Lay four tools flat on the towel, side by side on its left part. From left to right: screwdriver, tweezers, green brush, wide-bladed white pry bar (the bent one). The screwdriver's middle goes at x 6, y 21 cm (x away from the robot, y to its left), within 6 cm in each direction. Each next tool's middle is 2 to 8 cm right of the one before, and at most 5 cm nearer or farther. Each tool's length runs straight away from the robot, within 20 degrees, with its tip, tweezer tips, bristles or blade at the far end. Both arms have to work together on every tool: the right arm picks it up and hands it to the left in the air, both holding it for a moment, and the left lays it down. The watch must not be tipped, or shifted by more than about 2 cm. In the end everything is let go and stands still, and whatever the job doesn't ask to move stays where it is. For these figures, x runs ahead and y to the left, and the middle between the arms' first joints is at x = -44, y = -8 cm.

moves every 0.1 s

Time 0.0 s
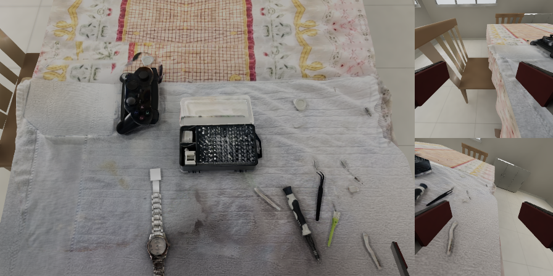C569 R591633255500535594596473511091e611616110 L380634277499537593600502500092e380628132

R495500501497500500500
R489500502494499500500 L497501500
R474501507483499500460 L497501501
R475500506485499500460
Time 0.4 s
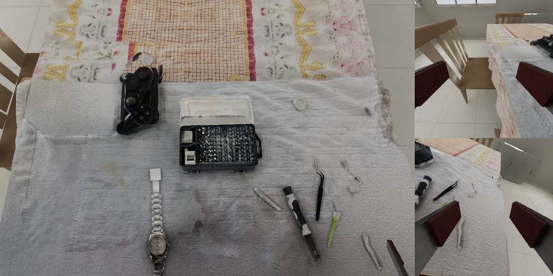C569 R585634256499550587595474516061e606622121 L380634277499537593600502500092e380628132

R469496509483498501463
R475499506485499501475
R466496511481499501492
R470500506481498500500
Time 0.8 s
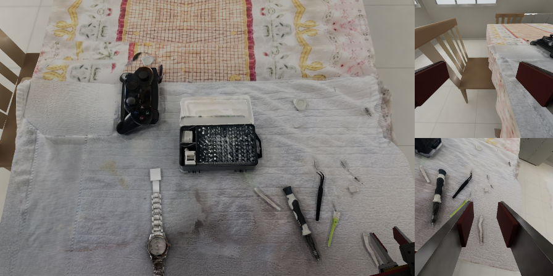C569 R575636257499571571595479523031e595630144 L380634277499537593600502500092e380628132

R458496509475498501500
R446501513466498501500
R442501514464497501500
R455506512474497501500
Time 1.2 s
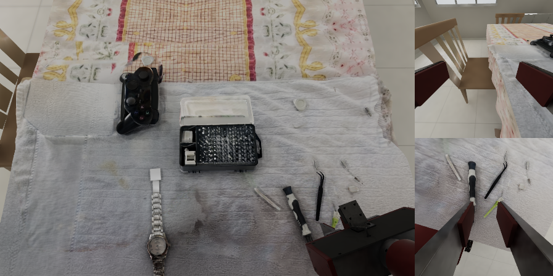C569 R553638262495596528594496533030e573625189 L380634277499537593600502500092e380628132

R470512507483498501500
R484516504492499500500
R494517502
R498514501
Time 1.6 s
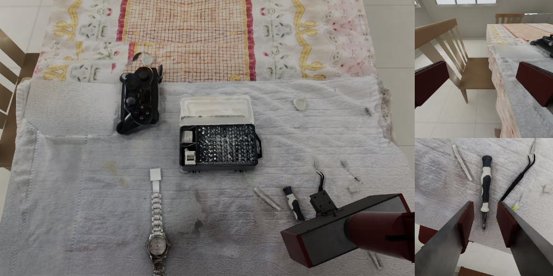C569 R547644263494598516594500534030e568622194 L380634277499537593600502500092e380628132

R498510501
R498506501
R498502501
R498500501
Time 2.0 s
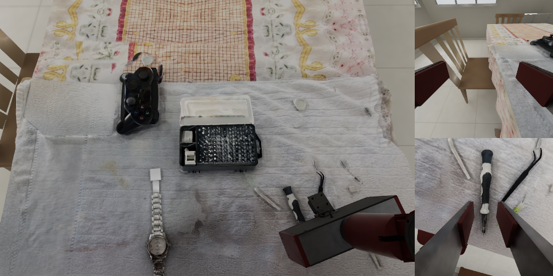C569 R548647263494599516594500534030e568623192 L380634277499537593600502500092e380628132

hold
R498499501
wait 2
R500503501499501500500
R500506501
R499513501500502500500
R499520502
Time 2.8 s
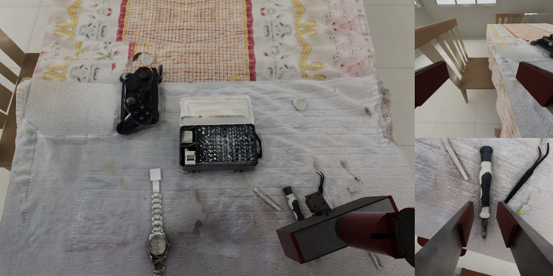C569 R547651264495599516595500532030e568623191 L380634277499537593600502500092e380628132

R500520500
R500517500500501500500
R500510500
R500505499
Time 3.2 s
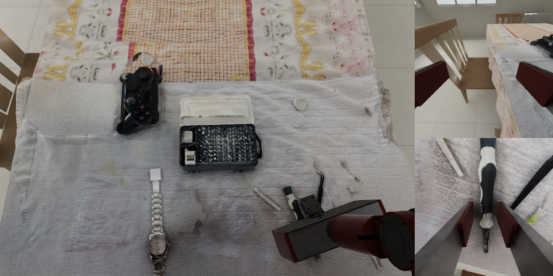C569 R547656264495599516595500531030e568624188 L380634277499537593600502500092e380628132

R500501500500500500469
R500500500500500500469
R500500500500500500486
R500500500500500500486
R500500500500500500487
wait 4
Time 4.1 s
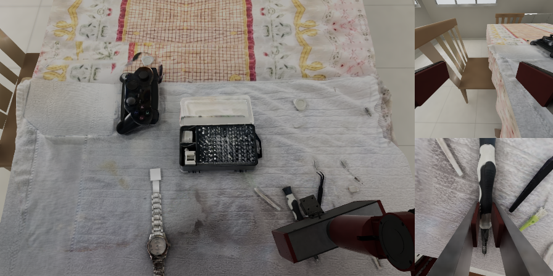C569 R547657264495599516595500531014e568624188 L380634277499537593600502500092e379628132

R500495500 L501498499500500500460
R500491500 L501495499500500500460
R497475500500497500490 L516487496498505501467
R494460500500494500490 L530480493497510502479
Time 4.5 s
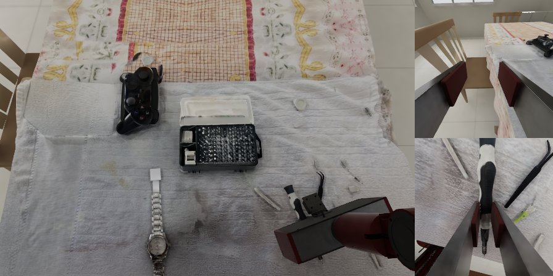C569 R547649264494599515594500534014e568623192 L385631275503539592600503495040e377628134

R482456501500482500490 L548476490496515502493
R471456501500471500490 L563476486494519503500
R465469502500466501490 L567482485494520503500
R462482502500462501490 L569488485494521503500
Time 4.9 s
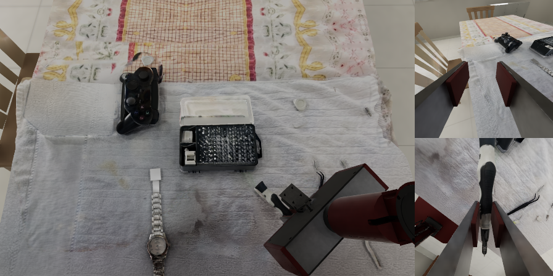C569 R534634264487599512570500572014e566616205 L411622269526547584594505467036e371630144

R460491500501461500490 L569493484493521503500
R460497500501461500490 L569497484493521503500
R461499501500462500490 L569499484494521503500e503501547
R461499500500462500490 L569497485494521503500e508499550
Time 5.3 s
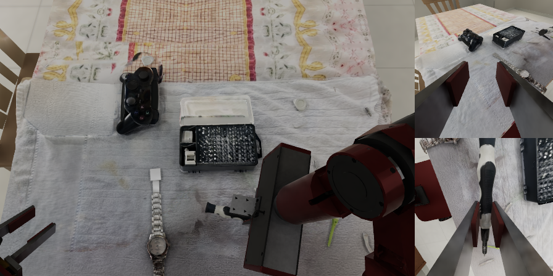C569 R517633264483599502517500599014e563610213 L441621262548557566579505439036e373631163

R462499500500462500490 L568498484494521503500
R461499500500462500490 L569498485494521503500
R465499501500467500490 L563499486494519502500
R471499501500471500490 L557500488495517502500e535494532
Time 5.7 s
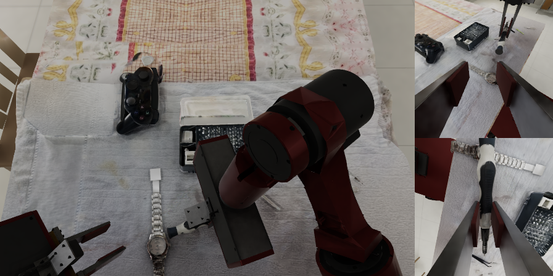C569 R501633264484598493463501593014e558603221 L468622255562565544557501418036e382629182

R481499500500481500490 L544504494497512502500e534497517
R490499500500491500490 L532506500498506500500
R496499500500496500490 L517506503
L508505503
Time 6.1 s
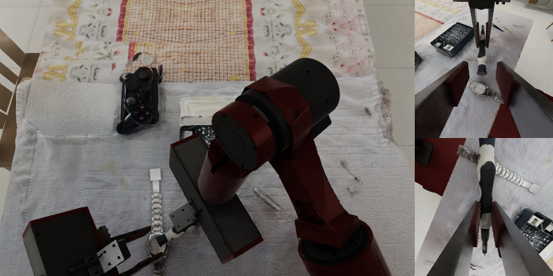C569 R497633264485598491451501587014e556599223 L480624254565567536549499413036e391628186

L503503502e510501494
Re496501497 Le510501495
Re496501497
hold
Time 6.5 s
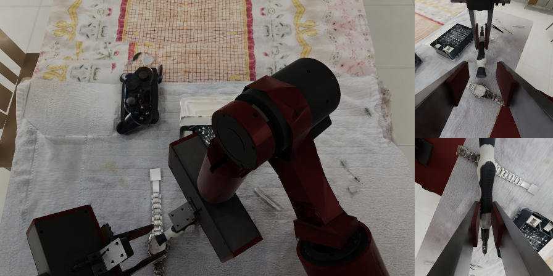C569 R497632264485598491450500587014e555599223 L481624254566566537549499413036e393628185

hold
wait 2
L503503502
L506507504
L511512508
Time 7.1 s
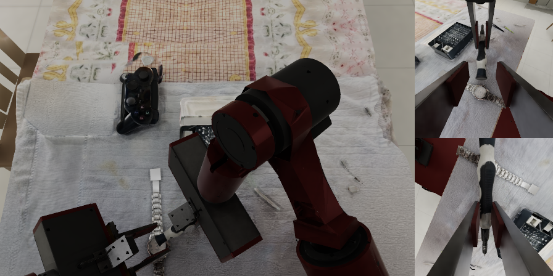C569 R497632264485598491451500587014e555599223 L483627256565566537549499413036e394628185

L514517511e514501494
L511512508e515501492
L506506503
L502502501500500500464
